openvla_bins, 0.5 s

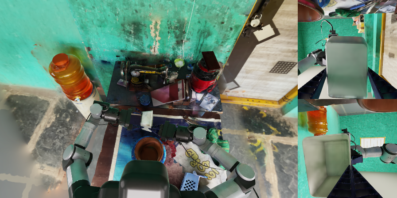R 6 174 1060, -92 -9 37, -27 84 -47, 2. L -33 132 1084, 97 21 14, 12 -86 49, 80. Camera 1274, -1 -50 -87

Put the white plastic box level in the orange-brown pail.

128 129 128 128 128 127 0 128 127 128 128 128 128 255
